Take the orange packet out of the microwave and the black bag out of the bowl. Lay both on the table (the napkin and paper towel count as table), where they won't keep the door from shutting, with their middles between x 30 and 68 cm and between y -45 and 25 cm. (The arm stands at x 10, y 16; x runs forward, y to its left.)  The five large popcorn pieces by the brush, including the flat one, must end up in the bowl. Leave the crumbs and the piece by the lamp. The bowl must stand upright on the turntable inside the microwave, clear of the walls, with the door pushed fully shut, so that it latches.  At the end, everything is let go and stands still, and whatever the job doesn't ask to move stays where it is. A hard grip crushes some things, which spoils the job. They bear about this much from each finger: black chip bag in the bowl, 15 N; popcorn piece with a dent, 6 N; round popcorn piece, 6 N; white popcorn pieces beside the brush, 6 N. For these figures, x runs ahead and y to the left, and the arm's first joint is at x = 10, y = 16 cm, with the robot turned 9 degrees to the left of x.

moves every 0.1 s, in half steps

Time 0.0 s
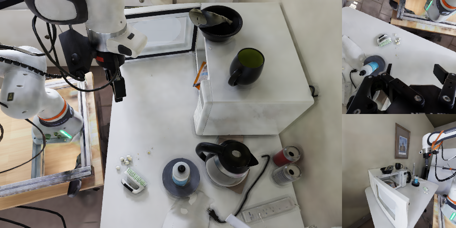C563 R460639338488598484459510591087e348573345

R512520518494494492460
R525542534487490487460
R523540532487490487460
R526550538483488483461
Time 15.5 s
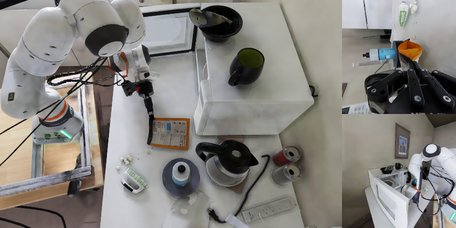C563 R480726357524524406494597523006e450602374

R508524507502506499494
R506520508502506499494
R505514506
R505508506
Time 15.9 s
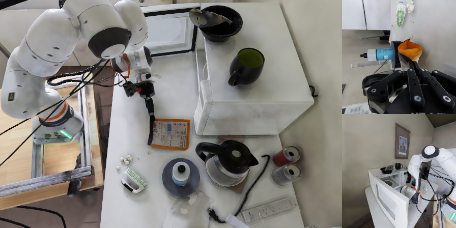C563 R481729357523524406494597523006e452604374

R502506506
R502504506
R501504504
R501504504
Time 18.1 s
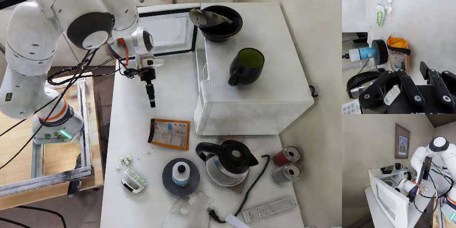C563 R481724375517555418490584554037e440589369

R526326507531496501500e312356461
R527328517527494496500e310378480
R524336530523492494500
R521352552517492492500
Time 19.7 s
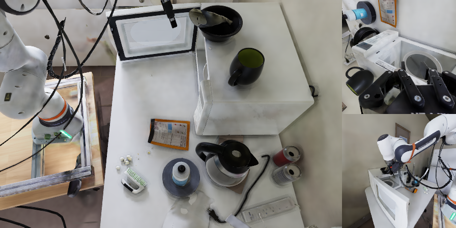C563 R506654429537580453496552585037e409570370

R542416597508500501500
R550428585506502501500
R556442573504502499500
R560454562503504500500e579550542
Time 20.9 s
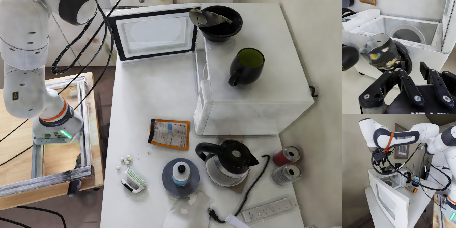C563 R531638453540585465501538592037e432585382

R572514497497510505500
R560514495497510505500
R551512493497508505500
R541510490494508505500
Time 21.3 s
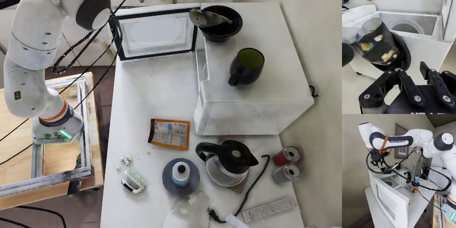C563 R539640454539586466503536593037e437592386

R534506488494508505500
R527506486494508505500
R524506486494506505500
R522508483493506503500
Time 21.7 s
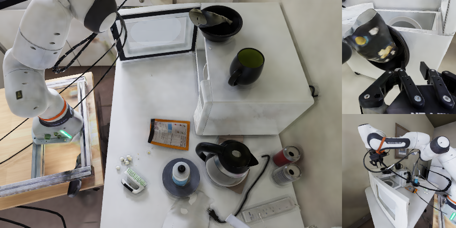C563 R544640456538586467504535594037e440598390

R522508480493506503500
R519508479493506503500
R514506479491506505500
R508506478491506505500
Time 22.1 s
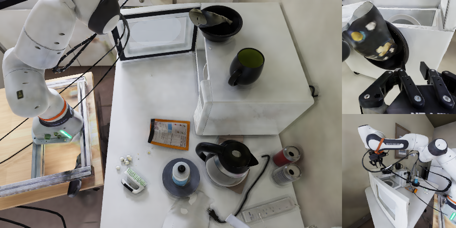C563 R546640456538586467505534594037e441601392

R502506478491506505500
R501506476491504505500
R500504474491504505500
R502504473490504503500
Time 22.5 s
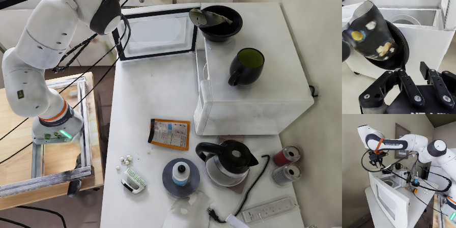C563 R547641455537586466505535594037e441603394

R501504479493504503500
R500506487
R499504496
hold
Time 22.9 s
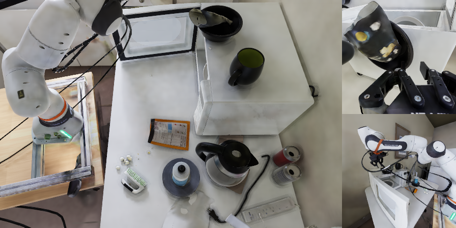C563 R547641453535586463506538592037e442605395

hold
hold
hold
hold
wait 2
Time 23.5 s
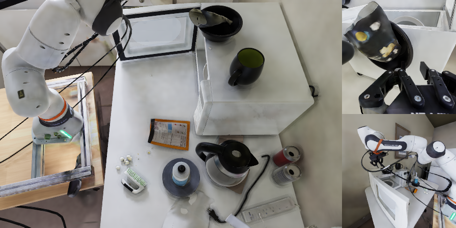C563 R547641453535586463506538592037e442605395

R504520492500504500489
R510540484500508500489
R515554480500510500492
R518562475502510499500
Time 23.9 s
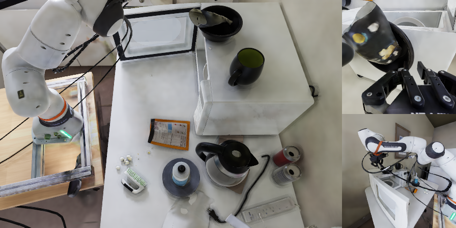C563 R548645452534586461507539592026e443606395

R519558479502508499500
R519550482502506496500
R517542486503504495500
R515536490503502495500
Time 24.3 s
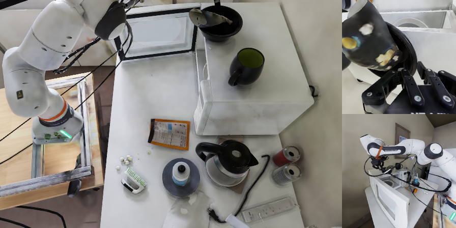C563 R550652449532586460510540591026e444607393

R512526493503500495500
R507516497503500495500
R504508499503500495474
R503504500503502495474
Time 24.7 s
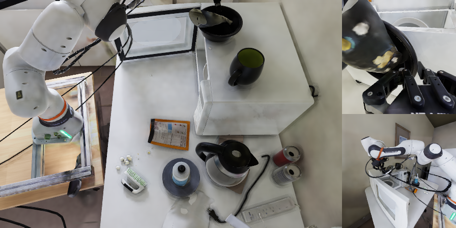C563 R551654448532586460509540591019e445607392

R503502500503502495476
R503502500503502495486
R500502500505500496487
R496506498502500499487
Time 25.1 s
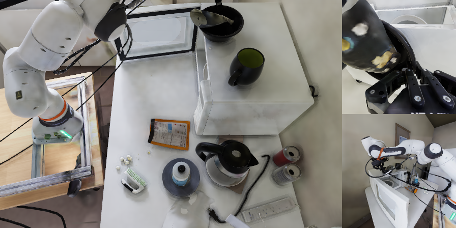C563 R552654448534586461511538592013e445606391

R492508499500498500487
R490508500
R490508503
R493506503
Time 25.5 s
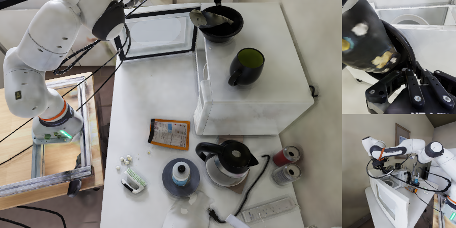C563 R552654448535585461511538592013e445604390

R495506504
R494488502
R490470500
R486452498
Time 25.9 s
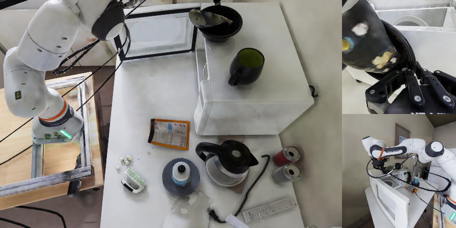C563 R551653448534586461511537592013e444603389

R483438495
R487446493
R488462492
R493478491
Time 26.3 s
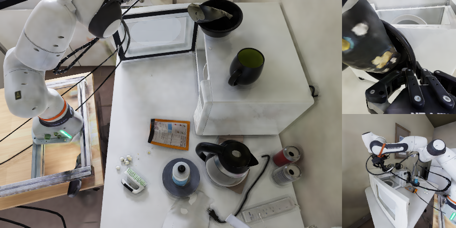C563 R549647448536586463511536593013e443601389

R495488491497500505490
R495492491497500505490
R497492493497500505490
R499490496
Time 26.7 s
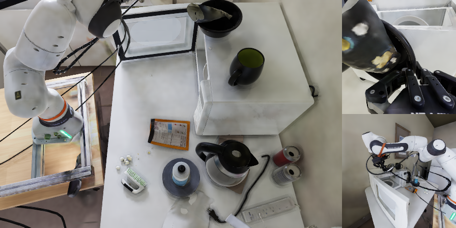C563 R549647447534586461511537592013e443601389

R502492499
R501496504
R501502507
R502506509
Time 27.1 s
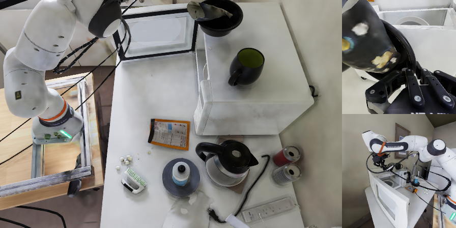C563 R548645447534586461511537592013e443601389

R503508507
R504506505
R504502499
R503498498
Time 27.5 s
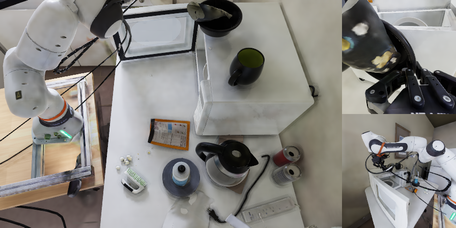C563 R549646448533586462510537592013e443602390

R502496496
R500496497
R500496497
R500496497
R500496497
R500496497
R500496497
R500496497
R500496497
hold
R472496484
R445496473500500503490
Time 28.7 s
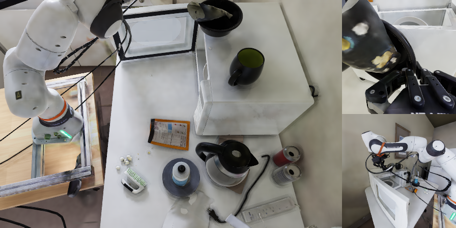C563 R548646447533586461510538592013e443601389

R441496471
R426496459504500505490
R419500450505500503490
R410506442507500502490
